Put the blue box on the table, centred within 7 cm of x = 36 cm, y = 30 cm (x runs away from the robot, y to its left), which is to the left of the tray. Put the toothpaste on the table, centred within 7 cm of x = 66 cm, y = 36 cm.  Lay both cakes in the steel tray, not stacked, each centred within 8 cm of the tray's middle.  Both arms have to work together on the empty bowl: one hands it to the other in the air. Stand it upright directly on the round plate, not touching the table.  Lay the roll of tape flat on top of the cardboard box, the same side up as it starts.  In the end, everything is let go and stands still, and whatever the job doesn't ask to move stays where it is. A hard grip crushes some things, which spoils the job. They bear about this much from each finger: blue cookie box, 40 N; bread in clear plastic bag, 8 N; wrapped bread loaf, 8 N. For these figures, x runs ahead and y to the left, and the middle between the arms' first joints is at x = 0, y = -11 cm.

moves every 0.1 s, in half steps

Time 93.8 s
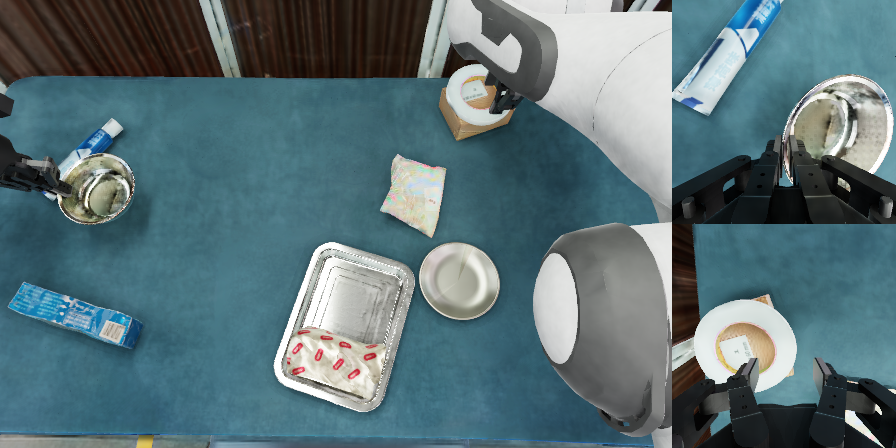C568 R562672377500600500504500400050e557571263 L383681335534594505594466500006e419559250

L507484478490498500494
L507486480490498502494
L505484482490498502494
L505484486492498502494
L504484492
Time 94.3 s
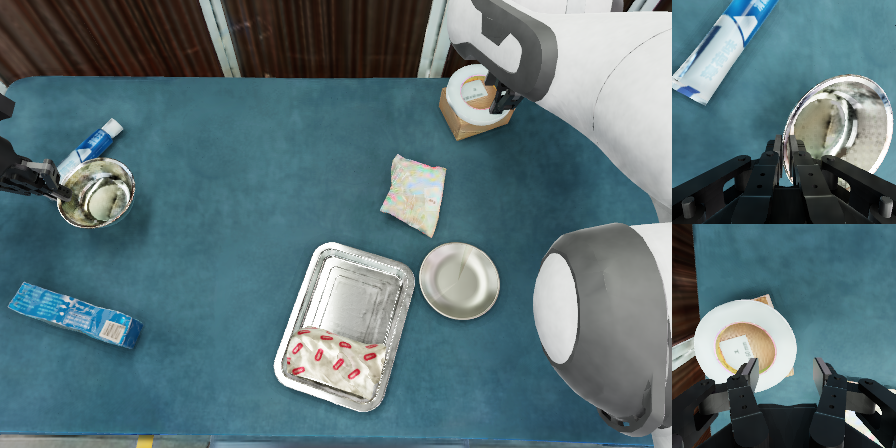C568 R562672377500600500504500400050e557571263 L383680333534594501594466502006e420558249

L502490496
L500496498
hold
L500504498
L500504500
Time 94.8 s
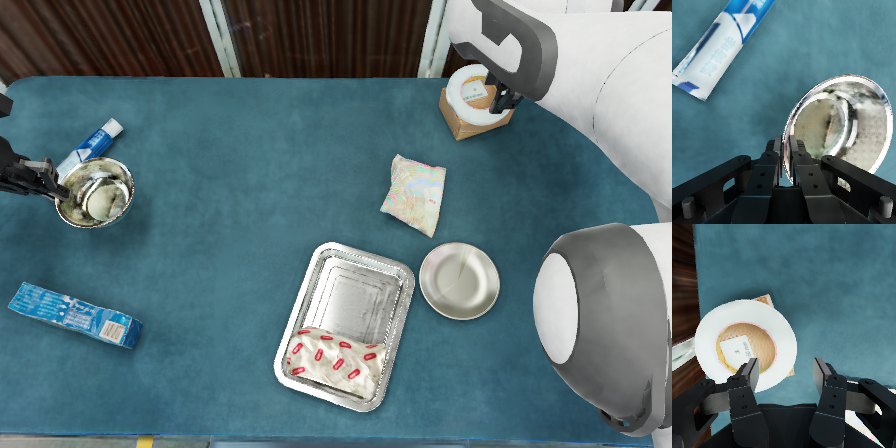C568 R562672377500600500504500400050e557571263 L384679333534594500594466502006e420557248

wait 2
L498502504
L498502504
L498502504
L498502504
L498502504
L498502504
L498502504
L498502504
L498502504
L498502504
R490498490500492502500 L520500499
R481496479502484502500 L542500496
R464494460504470504500 L567498489
R453490440508460506500 L587496482
R443486421508452508500 L597492476
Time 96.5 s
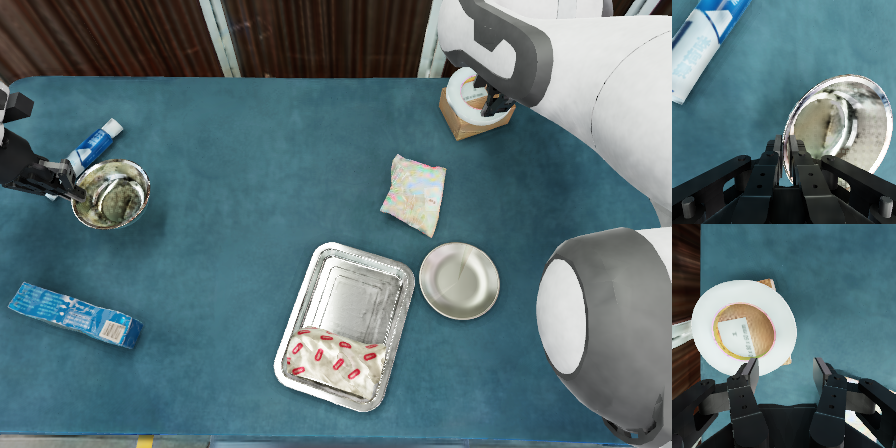C568 R557673375498600502516502401050e556568261 L391680333533594499594467501006e423556247

R440480407508448510500 L599488470
R440478401508446510500 L597484468
R440478399510446510500 L596484466
R440482397509448512500 L596484466
R440484397509448512500 L596486466
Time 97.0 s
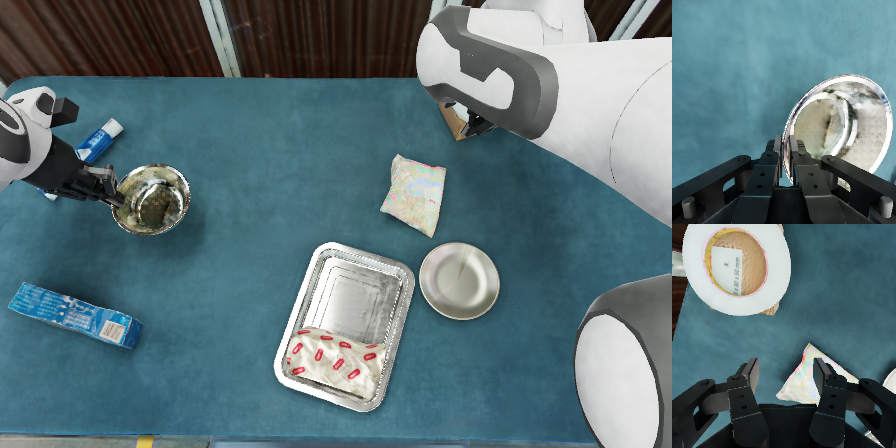C568 R545670363492600505546508412050e556559252 L408680330533594499594467500006e428552242

R440484397509448512500 L596486466
R442484399509448512500 L594486466
R442484401509448512495 L594486466
R444486401509448512495 L592486466
R444486401509448512500 L591488468
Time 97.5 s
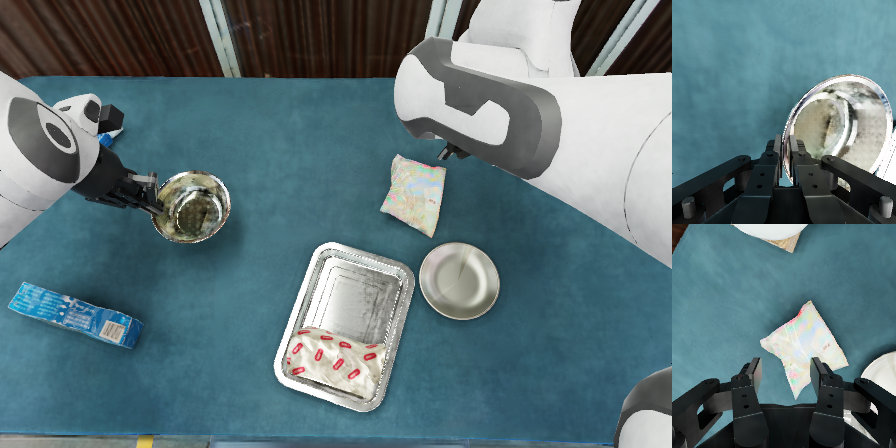C568 R533668350483598505571516431045e556552242 L425679326533594499594467500006e431548236

R446488404511450513500 L591488468
R446488404511450513500 L591488470
R448488404512450511500 L591488470502494498494
R448488404512450511500 L591488470502494498494
R448488406512450511500 L591486470502494498494
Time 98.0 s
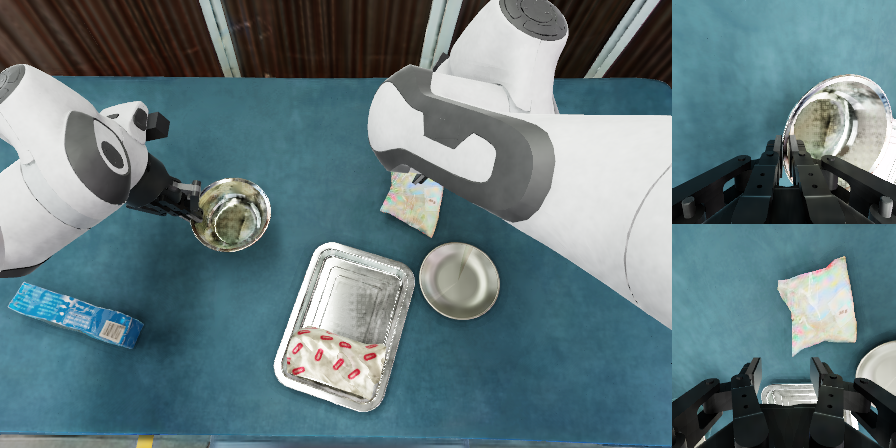C568 R520666337475597504587524458045e554547233 L441678323533595499595467500006e434546232

R450488408512450511500 L593486470502494496494
R450488408512450511500 L593486472502494496494
R452490410512450511500 L591488472502494496494
R454490410510452510500 L589488472502494498494
R471494429508464506500 L563490477500492498494
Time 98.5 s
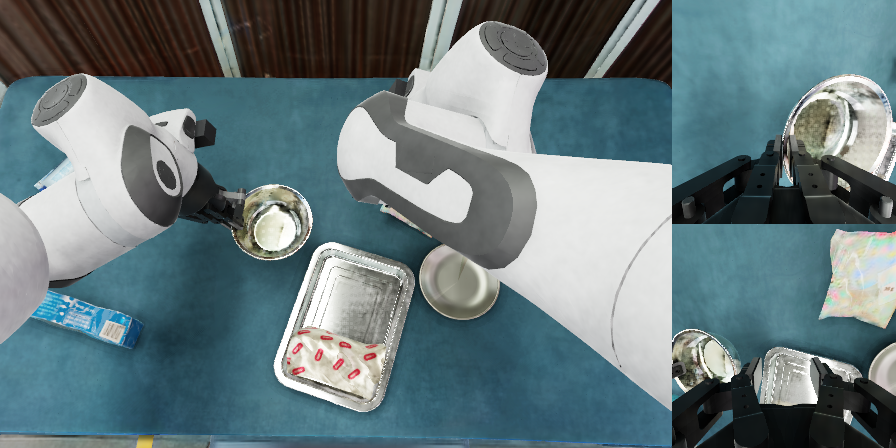C568 R509664325468595501594531488045e552544226 L458677320533594499594467499006e437545228

R481494439506472506495 L557490478500492498494
R488496449504480504495 L549490482500492496494
R490496454502482506500 L547490482502494496494
R492498458502486504500 L543492484502494498494
R496498464500490504500 L537492484502494498494
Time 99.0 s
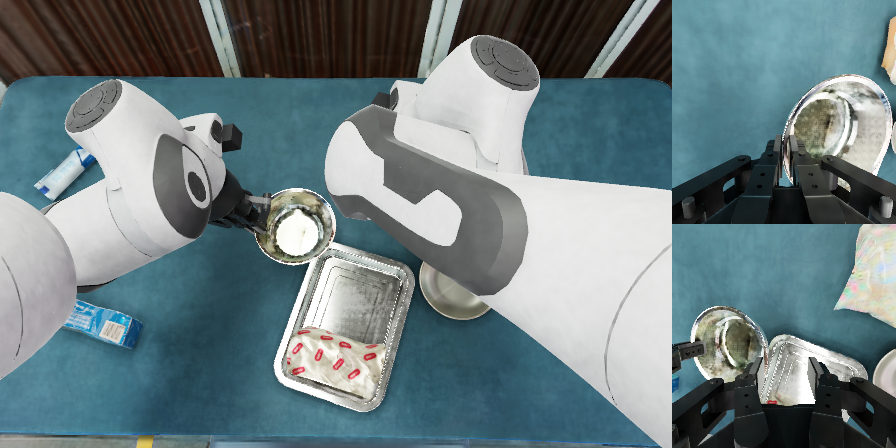C568 R506663320467594500594533500040e551543222 L466677318533594499594467499006e439544227

R499498468500494504500 L533492485500494498494
R501500470 L529492485500494498494
R501500472 L525492487500494498494
R501500472 L525492487502494498494
R503500476 L525492487502494498494
